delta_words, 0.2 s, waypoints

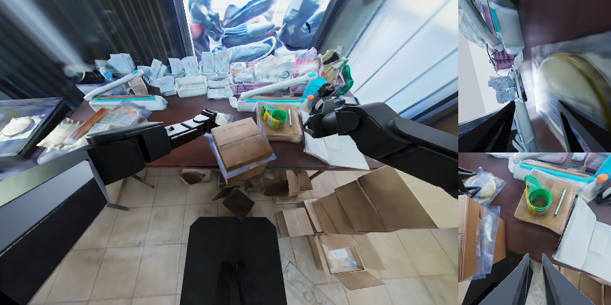R 267 357 306, -15 82 55, 97 0 26, 19. L -81 544 530, 37 48 79, -22 88 -43, 62. Base. Camera 596, 0 87 50, 100 0 0

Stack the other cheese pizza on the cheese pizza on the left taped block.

R away 1 cw 1 open 1 L right 2 down 13 near 11 tipaway 0 B500500500
